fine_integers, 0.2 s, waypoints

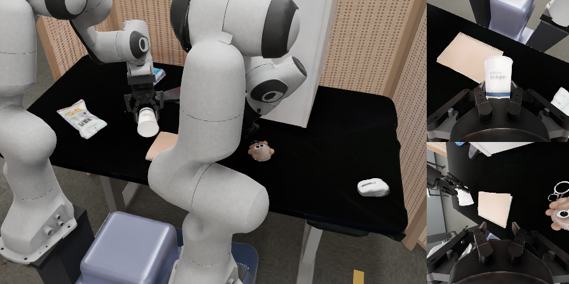R 426 -129 127, -13 60 -79, 21 -76 -61, 63. L 449 171 75, -38 -25 -89, -55 83 0, 58. Camera -483 -463 936, 69 28 -66, 38 -93 0
42623,-12895,12673,-24611,-3190,726,6312,44926,17150,7507,7735,-25733,1799,5823

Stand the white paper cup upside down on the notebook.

43752,-14561,13257,-25295,-4782,528,6304,46047,12614,8167,8189,-26891,1438,5815
